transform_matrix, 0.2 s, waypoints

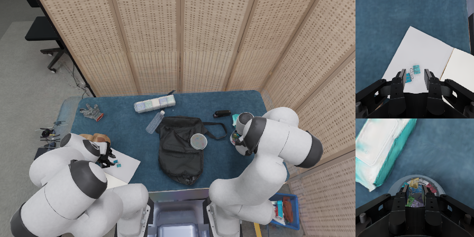R 427 -421 55, 17 -25 -95, -94 -33 -8, 25. L 249 383 104, 2 -34 -94, -100 -5 -1, 34. Camera -96 2 1160, 51 0 -86, 0 -100 0
right matrix: 0.293 -0.942 0.166 0.427 -0.910 -0.328 -0.253 -0.421 0.293 -0.077 -0.953 0.055; gripper: 0.025
left matrix: 0.044 -0.999 0.023 0.249 -0.938 -0.050 -0.343 0.383 0.344 -0.006 -0.939 0.104; gripper: 0.034

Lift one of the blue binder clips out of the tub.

right matrix: 0.294 -0.941 0.169 0.427 -0.910 -0.329 -0.251 -0.420 0.292 -0.080 -0.953 0.053
left matrix: 0.044 -0.999 0.018 0.248 -0.938 -0.048 -0.342 0.383 0.343 -0.002 -0.939 0.111
